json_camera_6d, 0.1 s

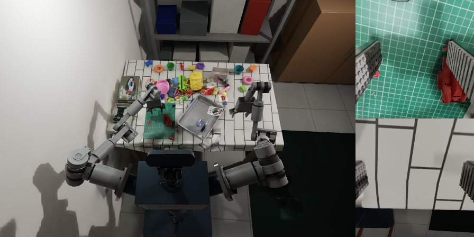R 406 -14 1351, 2 48 88, 100 -3 -1, 81. L -149 -49 1457, 5 43 90, 98 -20 4, 61. Camera 1321, -2 -47 -88
{"right": {"position": [0.406, -0.014, 1.351], "rotation": [-0.024, -0.878, 0.478, 0.999, -0.033, -0.010], "gripper": 0.081}, "left": {"position": [-0.149, -0.049, 1.457], "rotation": [-0.196, -0.879, 0.434, 0.979, -0.198, 0.041], "gripper": 0.061}}

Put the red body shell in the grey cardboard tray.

{"right": {"position": [0.406, -0.015, 1.352], "rotation": [-0.024, -0.879, 0.477, 0.999, -0.033, -0.010], "gripper": 0.081}, "left": {"position": [-0.110, -0.026, 1.451], "rotation": [-0.247, -0.862, 0.443, 0.968, -0.238, 0.077], "gripper": 0.061}}
